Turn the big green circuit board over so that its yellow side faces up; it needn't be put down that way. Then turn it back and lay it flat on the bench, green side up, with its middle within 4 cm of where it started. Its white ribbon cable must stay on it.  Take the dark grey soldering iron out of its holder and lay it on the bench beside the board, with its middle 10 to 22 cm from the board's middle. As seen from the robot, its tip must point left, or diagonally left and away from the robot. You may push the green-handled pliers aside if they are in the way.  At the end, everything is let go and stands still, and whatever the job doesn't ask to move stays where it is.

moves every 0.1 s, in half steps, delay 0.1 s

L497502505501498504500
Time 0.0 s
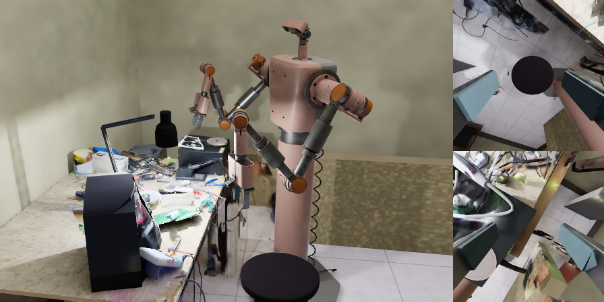C521 R465675806473596490469502595078e504680836 L515686603503600498465503594078e567673616

R496498501 L499502509504494507500
R494498502 L489508526512486519500
R496498501 L483510539518480530500
L474516550525474538500
L467518554528470543500
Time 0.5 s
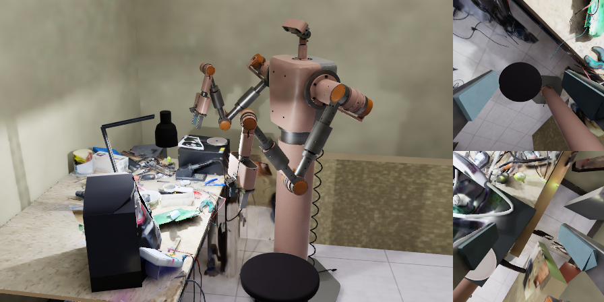C521 R465675806473596490469502595078e504680836 L510687610480598509454483587078e572679625

L441532546530466547500
L419542536531464551500e582552573
L426552538530462547500e601552575
L444556541526464542500
L463556556528462542500
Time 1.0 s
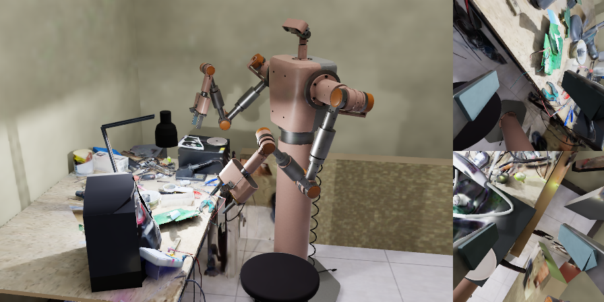C521 R465675806473596490469502595078e504680836 L491696620435574517447440560078e593690647

L474554569530456543500e630516648
L494538580532456540500e662508608
L509520587527462538500
L518500578521468533500
L522486569520470531500e621480539
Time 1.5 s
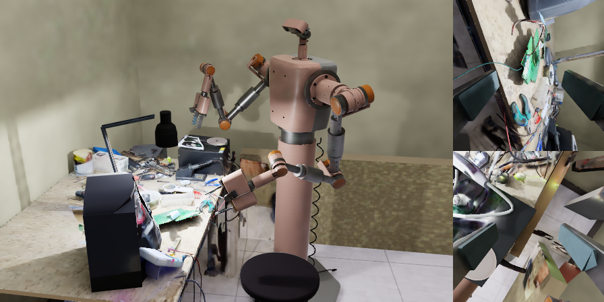C521 R465675806473596490469502595078e504680836 L488701636409542501459411521078e623693673

L519486546512482519500e579486517
L514494531505494509500
L506500513
L502504506e507500496
L501506504e505502490
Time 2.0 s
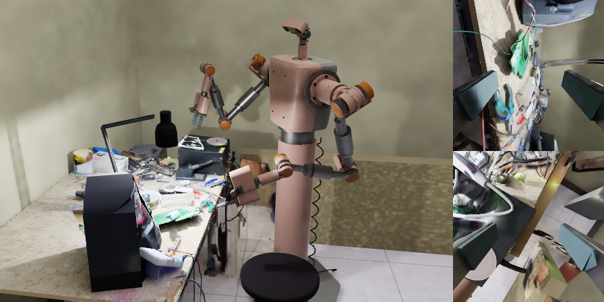C521 R465675806473596490469502595078e504680836 L490697642405531494468406511078e636690678

L501504504
L501504504
L501504502
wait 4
L499506498499500503495
L499512496499500504495
L495528491497500511482
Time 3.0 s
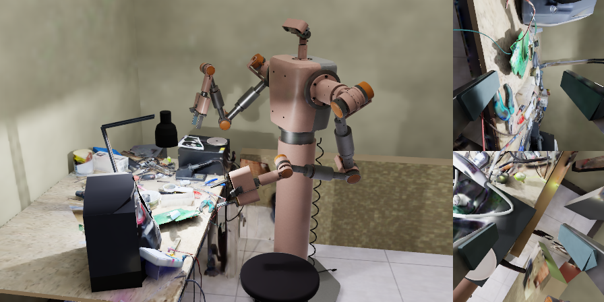C521 R465675806473596490469502595078e504680836 L490698642405530494470405512075e638690675

L491542486495500518483e533510433
L490554482494500521474e527512425
L488558483490502522479
L478550484495502518481
L470542484496500514487
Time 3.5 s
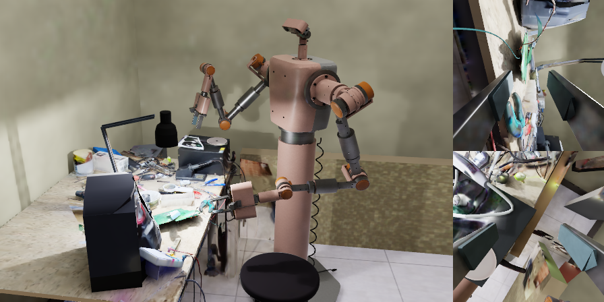C521 R465675806473596490469502595078e504680836 L487710639401512494487402516034e640693664

L459526490499500509493
L452518494
L450506495
L450504495
L456504495
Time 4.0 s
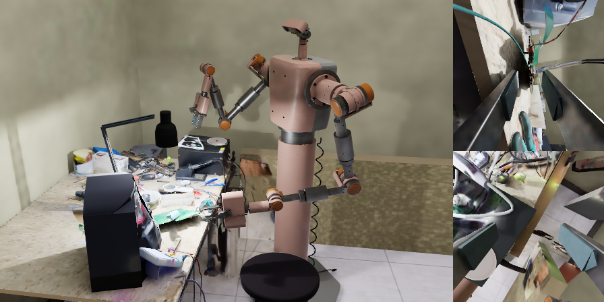C521 R465675806473596490469502595078e504680836 L476714637401508494491402516028e631695659

L463502497
L470500497
L474500498
L483500499
L491500499
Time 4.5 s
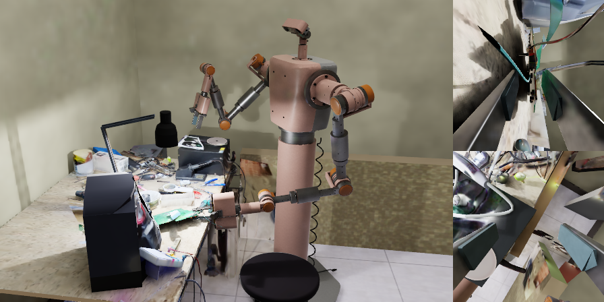C521 R465675806473596490469502595078e504680836 L469714636401508494491402516028e624696659

hold
hold
hold
hold
L500494500500500500490
L500490500500500500490
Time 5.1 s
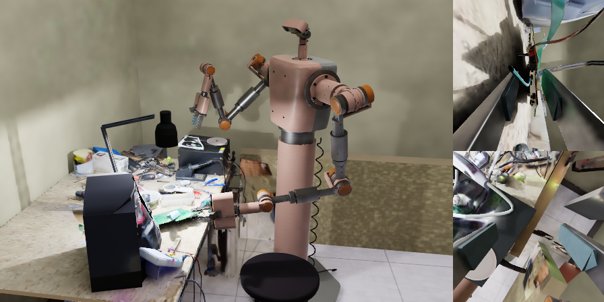C521 R465675806473596490469502595078e504680836 L468714636401508494491402516025e623696659

L500492500498500501478
L498498501500500500481
hold
hold
hold
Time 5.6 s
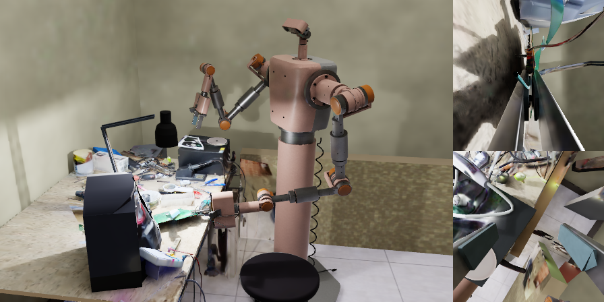C521 R465675806473596490469502595078e504680836 L468713636401508494491402516003e623696659

L502492499
L504484501
L509466501501500504498
L511452501502500508498
L514436506490500507498
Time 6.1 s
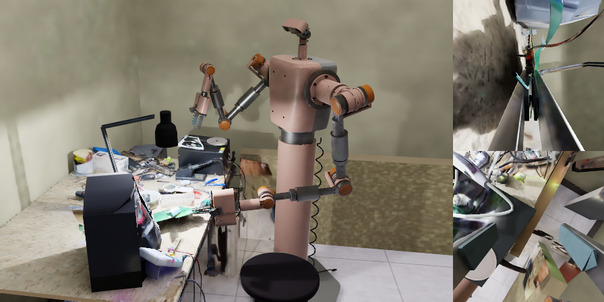C521 R465675806473596490469502595078e504680836 L469709636400507493492402516003e624695660

L520428510478500505498
L522428518455500504498
L525436526434502502498
L523446533412502500498
L523452533397500499498
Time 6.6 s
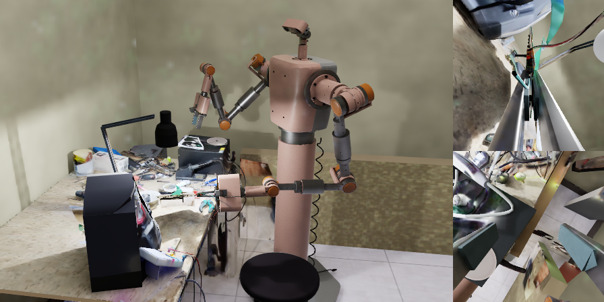C521 R465675806473596490469502595078e504680836 L475692641400501493495422562003e630694664

L516466524394500498498
L511478515394500496498
L505490509398498495498
L501496504404498495498
L500500500401498493498
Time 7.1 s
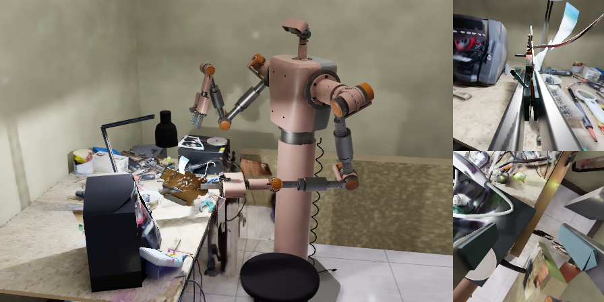C521 R465675806473596490469502595078e504680836 L477687645400499493493507600003e633693669

L500500500395498493498
L500500500398498495498
L500500500402496495498
L499500498400496496498
L499500498398496495498e491494524
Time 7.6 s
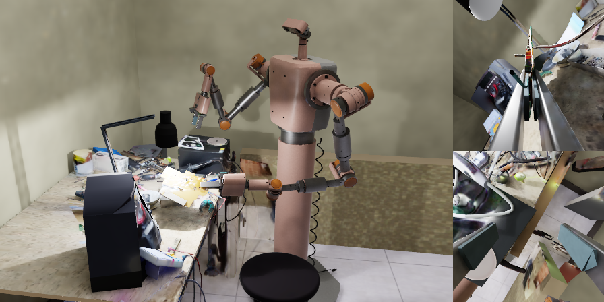C521 R465675806473596490469502595078e504680836 L477687645400496493493586550003e631692673

L501500497413496496498e499500504
L500498500432496496498
L499500503455498497498
L500500500473500500498
L500500500487500500498
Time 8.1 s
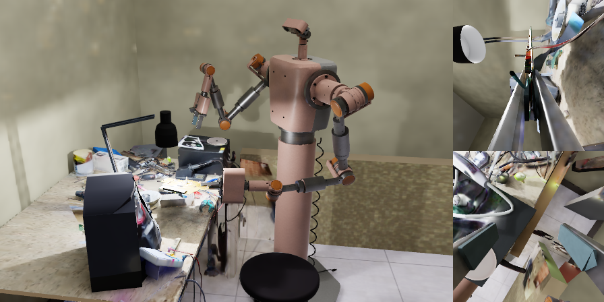C521 R465675806473596490469502595078e504680836 L477687645400495492496600493003e630691676

hold
hold
hold
hold
L500498500511500501498
L500498500521500502498
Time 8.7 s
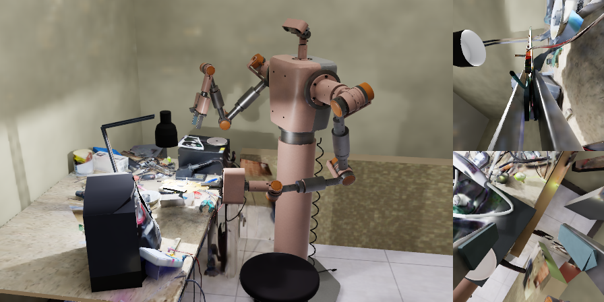C521 R465675806473596490469502595078e504680836 L478688644400496491496600496003e631692675

L500500500547502502498
L500500500570504503498e511510463
L501500502588504506500
L499498504600504506500
L499500503607504506500e505504477
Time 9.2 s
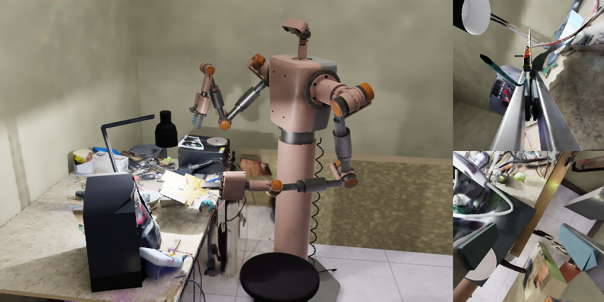C521 R465675806473596490469502595078e504680836 L478688644400497491493580560002e632693671

L501498502607504506499
L501498502607504508499
L501498502607504508499
L500500500607504506499
L498500501607504506499
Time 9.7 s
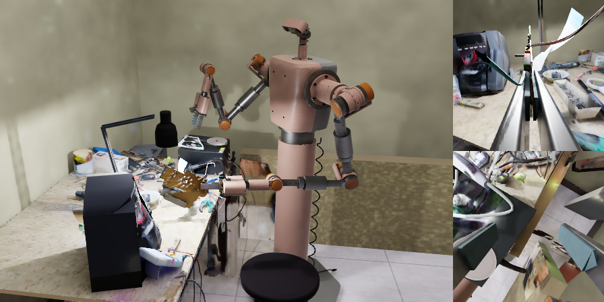C521 R465675806473596490469502595078e504680836 L478688644400499492493492599002e632693669

L494508494600502506499
L492516488596500505499
L484532476599500502499
L477544467603500501499
L475552466586498500499
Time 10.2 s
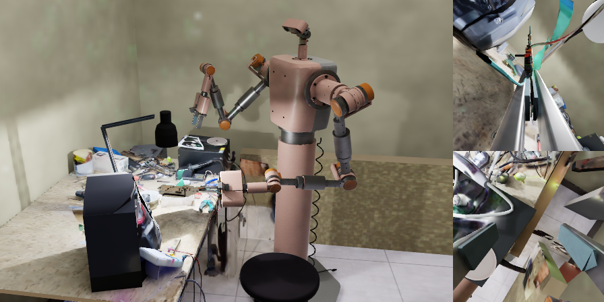C521 R465675806473596490469502595078e504680836 L475693641400502494495414551002e630694667

L474558470571498499499
L475560481544500494499
L477560488521500493499
L484552495509500495499
L489548497
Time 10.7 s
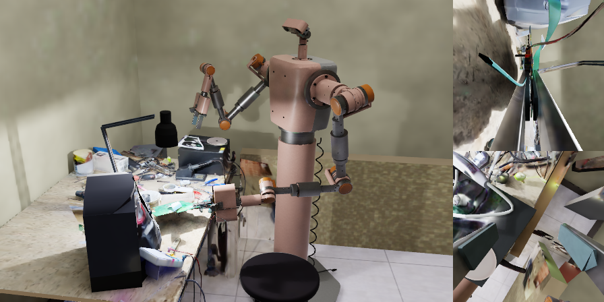C521 R465675806473596490469502595078e504680836 L469708636400508494491402517002e624695661

L494534500
L498524501
L498514501
L498508501
L500502500499500498526
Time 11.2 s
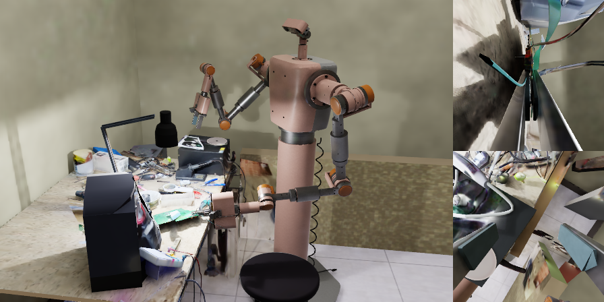C521 R465675806473596490469502595078e504680836 L468714636401508494491402517002e623696658

L500500500499500498526
L500500500502500499512
hold
hold
hold
